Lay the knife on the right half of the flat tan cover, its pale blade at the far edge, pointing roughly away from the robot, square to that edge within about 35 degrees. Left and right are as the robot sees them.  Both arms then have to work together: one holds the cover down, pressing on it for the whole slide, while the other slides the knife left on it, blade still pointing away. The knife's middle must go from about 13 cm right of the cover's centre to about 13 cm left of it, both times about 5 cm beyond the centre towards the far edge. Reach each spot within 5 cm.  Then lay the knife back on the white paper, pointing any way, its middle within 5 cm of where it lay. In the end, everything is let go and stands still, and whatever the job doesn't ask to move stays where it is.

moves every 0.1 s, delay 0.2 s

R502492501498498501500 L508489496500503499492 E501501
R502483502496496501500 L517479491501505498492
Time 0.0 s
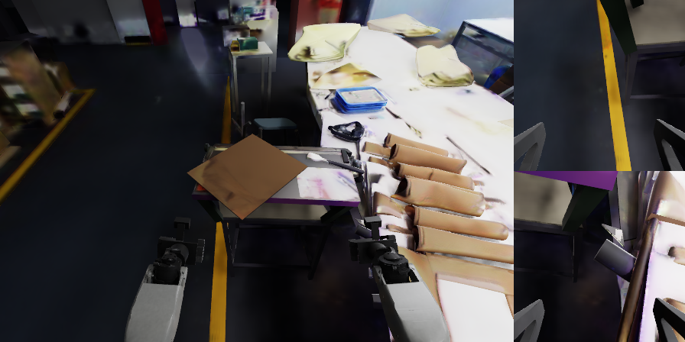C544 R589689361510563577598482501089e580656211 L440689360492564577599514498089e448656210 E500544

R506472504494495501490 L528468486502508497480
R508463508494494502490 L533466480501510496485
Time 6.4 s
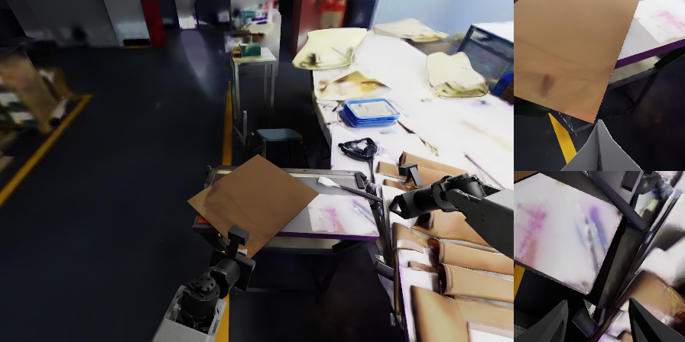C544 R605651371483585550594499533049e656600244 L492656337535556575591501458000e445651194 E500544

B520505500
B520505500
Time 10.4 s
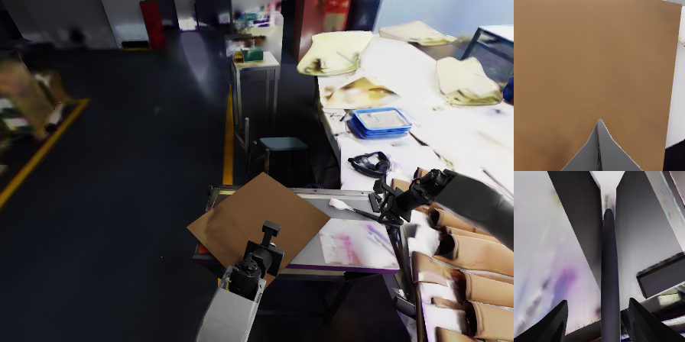C544 R606681383464591519548500588049e649597272 L515680354534560573591500458000e462658212 E500544

R501499503
R501499502
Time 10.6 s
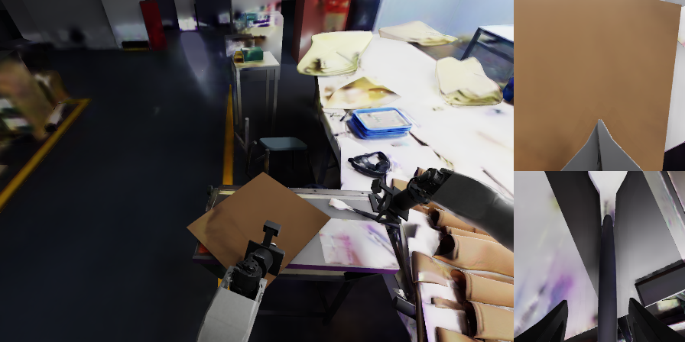C544 R605681384464591519546500589049e648598273 L515681355534560573591500458000e463658213 E500544

R500499502
R500499502
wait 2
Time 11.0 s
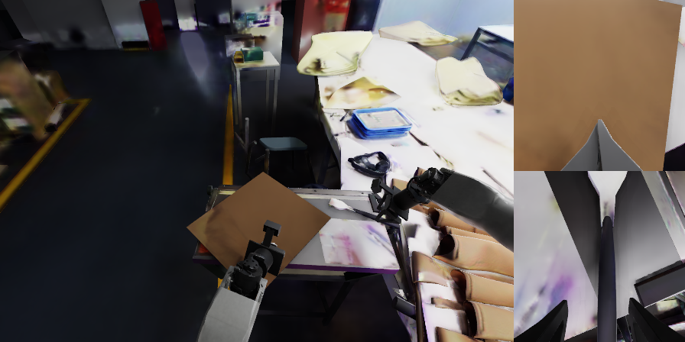C544 R605681384464591519546500589049e648598273 L515681355534560573591500458000e463658213 E500544

hold
hold
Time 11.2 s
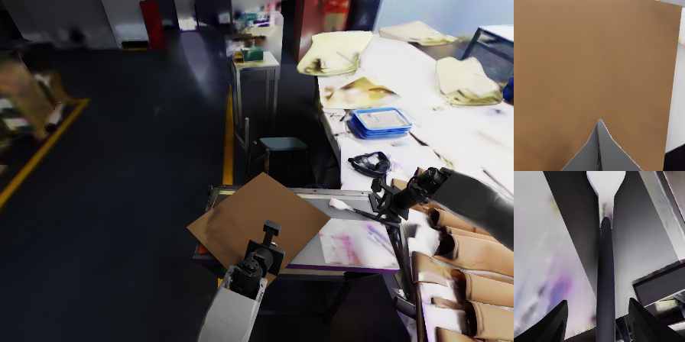C544 R605680384464591519546500589049e648597273 L515681355534560573591500458000e463658213 E500544

hold
R497508504 L500505500
R494515509 L501508501
R491519509500500500493 L501510500
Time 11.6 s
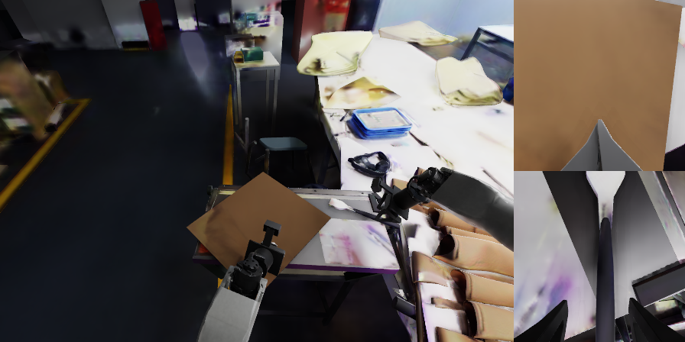C544 R605681385464591519547500589049e647598273 L515681355534560573591500458000e463658213 E500544

R486520506500499500493 L501510500
R489518502499499500494 L501509500
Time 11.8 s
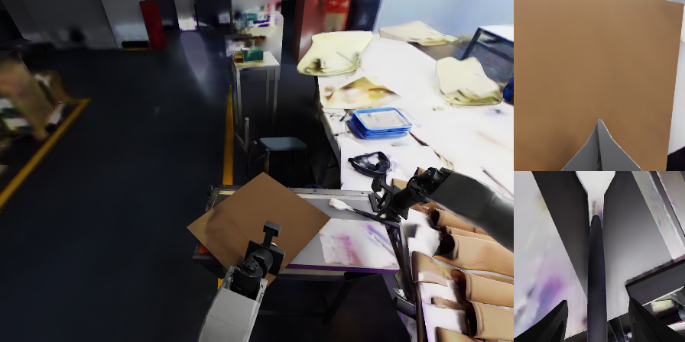C544 R606683387464591520548499588048e646599275 L515682355534560573591500458000e463658213 E500544

R492517500 L501510500
R497513498499500500481 L501510499
